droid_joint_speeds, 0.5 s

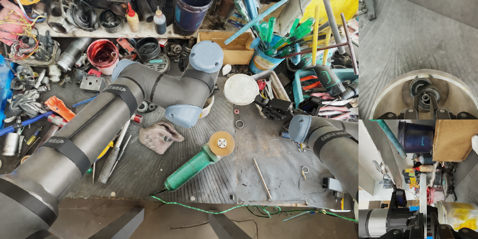R joints -98 -117 -115 -129 203 -90, 551 -267 145, 51 86 0, -1 0 -100, 13. L joints -112 -122 -88 -58 89 -43, 570 -78 68, 2 -2 -100, 35 -94 3, 18. Camera 305 -19 793, 26 1 -97, 3 -100 0

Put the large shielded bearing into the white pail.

[0.00, 0.00, 0.00, 0.00, 0.00, 0.00, 1.00, 0.20, 0.31, -0.02, -0.31, 0.01, 0.03, 0.31]
